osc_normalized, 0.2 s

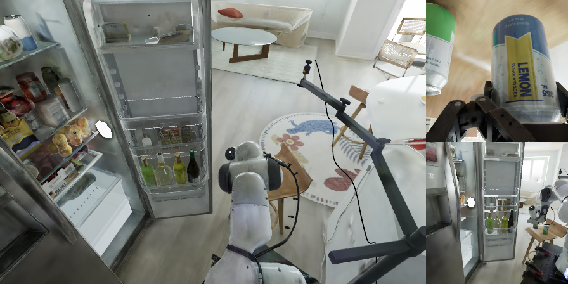R 387 -727 721, -4 -70 -72, 100 -4 -2, 67. Camera -34 215 1778, 46 -59 -67, -79 -61 0

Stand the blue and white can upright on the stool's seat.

[-0.001, -0.002, -0.091, 0.004, 0.001, 0.006, 0.39]
